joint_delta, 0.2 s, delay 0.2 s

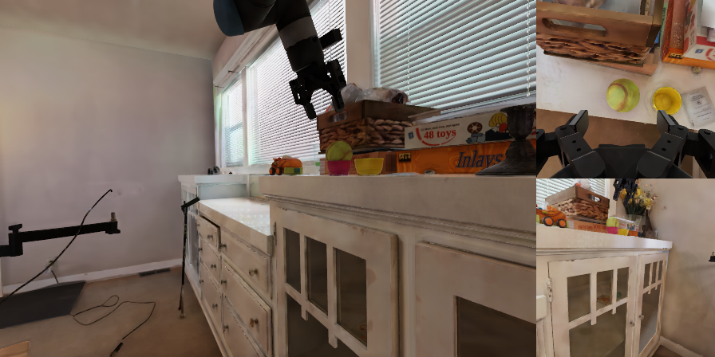R joints -197 -62 94 -146 -86 -9, 735 -72 151, 42 -6 -91, -13 -99 1, 78. Camera 233 -449 14, 65 76 -3, 76 -65 -3

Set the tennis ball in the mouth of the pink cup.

R499498501499501500501
